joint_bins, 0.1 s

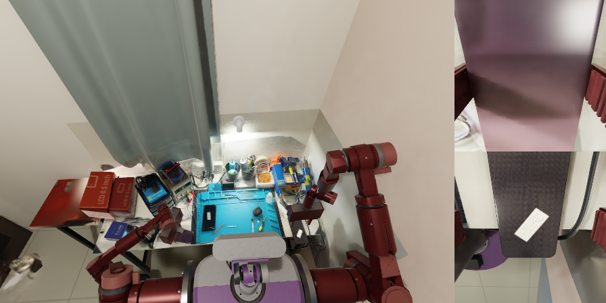R joints 38 96 75 113 35 26 -41, 341 -345 67, -10 0 -100, 5 -100 0, 87. L joints 53 55 -37 -118 -53 108 44, 344 337 16, -1 0 -100, -96 29 1, 72. Camera -100 40 1159, 68 -1 -74, -5 -100 -3

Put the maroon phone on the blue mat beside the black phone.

128 128 128 128 128 128 128 238 125 136 124 129 127 137 127 149
